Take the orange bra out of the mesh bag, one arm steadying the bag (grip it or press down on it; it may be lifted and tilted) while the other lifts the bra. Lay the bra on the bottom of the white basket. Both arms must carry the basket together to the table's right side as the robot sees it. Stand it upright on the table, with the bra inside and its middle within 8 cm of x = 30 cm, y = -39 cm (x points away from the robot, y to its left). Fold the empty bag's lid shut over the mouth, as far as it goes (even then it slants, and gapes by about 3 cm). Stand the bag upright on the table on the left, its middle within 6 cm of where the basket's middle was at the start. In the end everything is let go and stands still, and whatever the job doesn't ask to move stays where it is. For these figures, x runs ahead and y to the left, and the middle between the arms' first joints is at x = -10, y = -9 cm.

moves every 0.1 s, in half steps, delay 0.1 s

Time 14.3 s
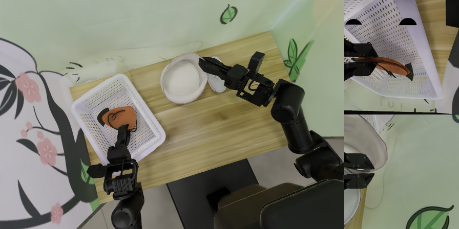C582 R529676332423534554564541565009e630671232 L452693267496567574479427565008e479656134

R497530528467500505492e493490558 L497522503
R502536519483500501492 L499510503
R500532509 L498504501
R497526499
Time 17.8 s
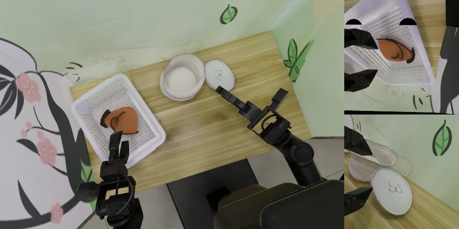C582 R549684303440545566554584492081e636662190 L453675256495567574478427565054e485651126

R498554490487510506507
R499536494491508504505e516498506
R501514497497504503500e523498514
R497508493
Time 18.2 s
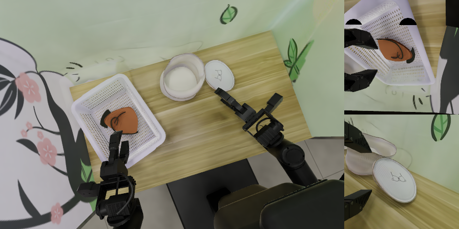C582 R550693302443547567549585483090e637661189 L453675256495567574478427564054e485651126

R498502496
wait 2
L496496500501500502500e498500501
L488490503504500509500e500500500
L475478507506500519500e504502500
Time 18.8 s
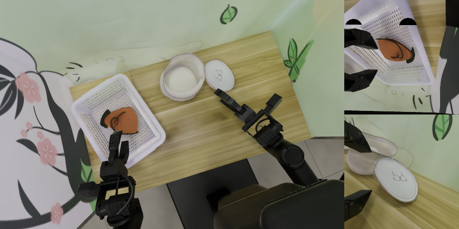C582 R549693302442546567549585483090e638661190 L453674256494566575479426564054e485651126

L466468508509500526500e507504501
L457456512513500534500e511504500
L456450510513502540500e513504499
L456446508513504545500e517504499
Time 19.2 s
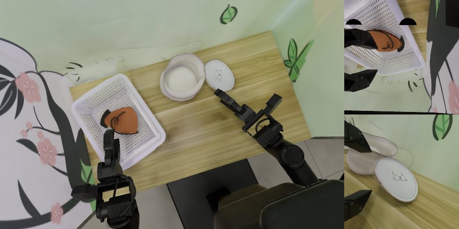C582 R549693302442546567549585483090e638661190 L446667258481558579497419558054e487651125

L459448505512504547500e519506498
L464452503509506551500e522506499
L471460499503508553500e522506499
L477470497499510553500e522506499
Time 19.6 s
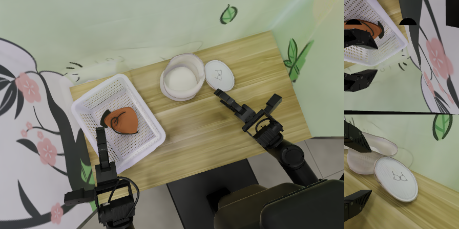C582 R549693302442547567549585483090e638661190 L437655259464539585535421551054e491652125

L484482494494512551500e523506499
L484498489489512549500e524506500
L485514487484512544500e524504500
L485528480480510539500e524504500
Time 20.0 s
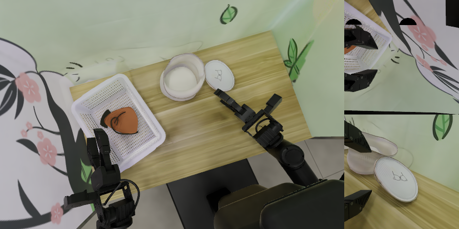C582 R549693302442547567549585483090e638661190 L435654258460532586562441551054e496653125

L483540475478510536500e524504500
L480548469476510530500e522504501
L477556462473506523500e520502500
L476556460473504518500e518502501
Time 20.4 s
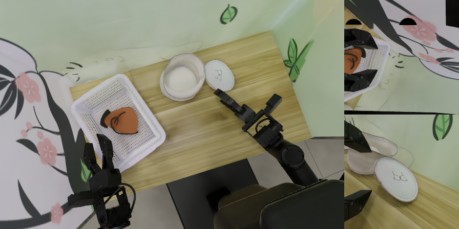C582 R549693302442547567549585483090e638661190 L432662253458536583578468553054e500654125

L478554459475502513500e516502502
L478548459478500510500e513502501
L480538465482500508500e512502501
L485528471487500506500e509502500
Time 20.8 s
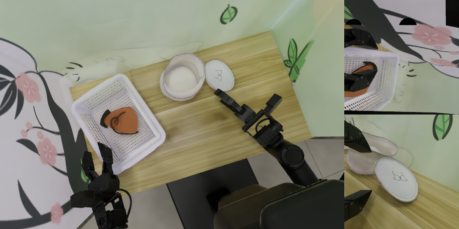C582 R549693302442547567549585483090e638661190 L428672245455545577582486556054e503654125

L490516482492500501500e504502500
L496510491e500500500
L497502499
hold
